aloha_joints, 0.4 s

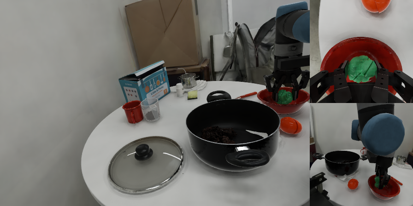R joints -238 -59 136 -167 -90 -177, 332 -275 63, 0 -1 -100, 87 50 0, 47. Camera 206 454 405, 69 -61 -40, -71 -67 -21
[-4.147, -1.033, 2.368, -2.912, -1.571, -3.098, 0.55]

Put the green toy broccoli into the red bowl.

[-4.148, -0.965, 2.364, -2.973, -1.570, -3.099, 0.08]
